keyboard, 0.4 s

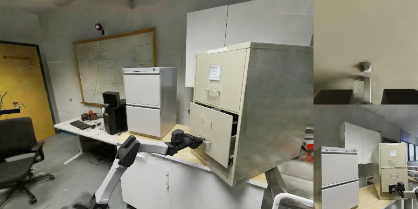R 288 445 806, 84 0 54, 0 -100 1, 7. Camera 663, -1 24 97, 100 3 0

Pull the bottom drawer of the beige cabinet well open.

> a43 r1 s20 x7
